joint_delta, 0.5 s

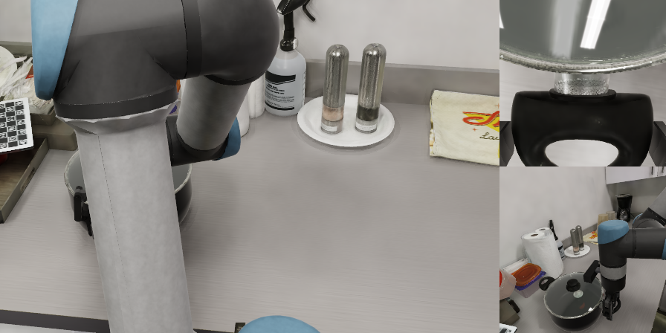R joints -157 -70 122 -142 -90 12, 395 316 92, 0 0 -100, 19 -98 0, 85. Camera -498 -22 940, 79 10 -60, 12 -99 0

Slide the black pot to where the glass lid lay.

R505423508568499506501
